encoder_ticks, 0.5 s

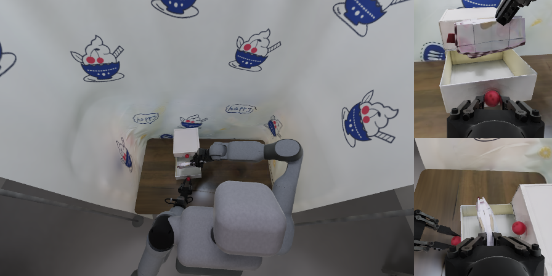R joints 42 74 -92 99 85 -25 -13, 399 181 225, 1 56 -83, 100 6 6, 12. L joints 109 -70 -22 -127 -12 14 -15, 322 191 122, 88 -7 -47, -7 -100 0, 29. Camera -10 60 1362, 47 2 -88, 6 -100 2
2530,2889,1003,3179,3011,1761,1903,12,3293,1254,1794,599,1915,2210,1875,29

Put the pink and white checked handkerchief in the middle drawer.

2491,2914,984,3148,2983,1788,1920,0,3293,1254,1794,599,1915,2210,1875,18
